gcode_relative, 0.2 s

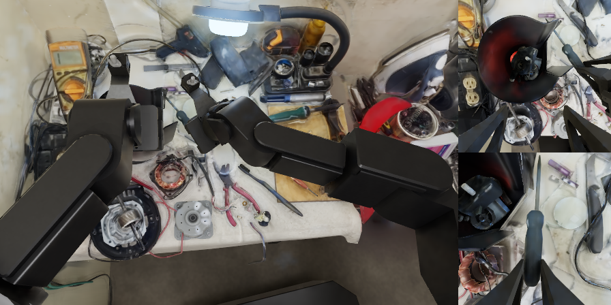R 690 134 87, 36 34 -87, 49 -86 -14, 18. L 655 248 199, 36 -5 -93, -16 -99 -1, 63. Base. Camera 396 175 716, 34 -14 -93, -22 -97 7

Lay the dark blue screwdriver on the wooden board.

T1 G91 G1 X7.9 Y-20.3 Z3.4 A-0.2 B-0.3 C-0.5 S2.3
T2 G91 G1 X0.0 Y0.0 Z0.0 A0.0 B0.0 C0.0 S64.0
M100 (base) 0.0 0.0 -0.1
